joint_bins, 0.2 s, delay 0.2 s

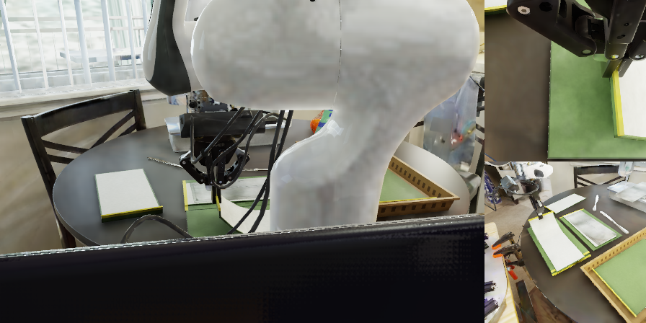R joints -10 0 24 -164 -2 164 16, 350 79 90, 1 -2 -100, 1 -100 2, 4. Camera -407 143 433, 93 -14 -34, -15 -99 0

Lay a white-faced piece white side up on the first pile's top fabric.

138 136 118 131 116 133 139 1
